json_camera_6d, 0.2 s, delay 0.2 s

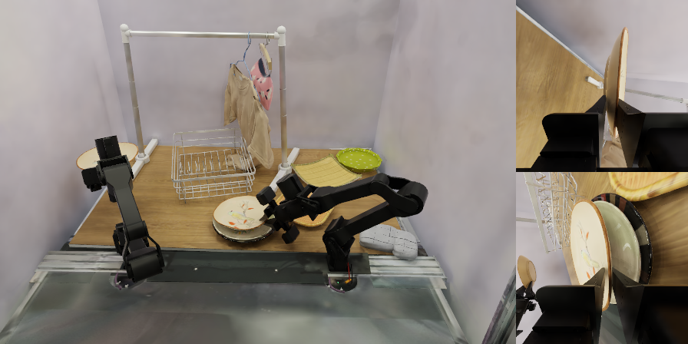R 16 158 1207, -66 32 68, 53 84 12, 6. L -462 -11 1175, -40 -9 91, -18 -97 -17, 6. Camera 822, 0 -85 -52
{"right": {"position": [0.016, 0.158, 1.207], "rotation": [0.534, -0.444, 0.720, 0.532, 0.838, 0.123], "gripper": 0.006}, "left": {"position": [-0.462, -0.011, 1.175], "rotation": [-0.900, 0.231, -0.370, -0.179, -0.969, -0.170], "gripper": 0.006}}

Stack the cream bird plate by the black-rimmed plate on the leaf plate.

{"right": {"position": [0.018, 0.165, 1.209], "rotation": [0.534, -0.449, 0.717, 0.559, 0.823, 0.099], "gripper": 0.000}, "left": {"position": [-0.461, -0.011, 1.175], "rotation": [-0.900, 0.232, -0.370, -0.179, -0.969, -0.171], "gripper": 0.000}}
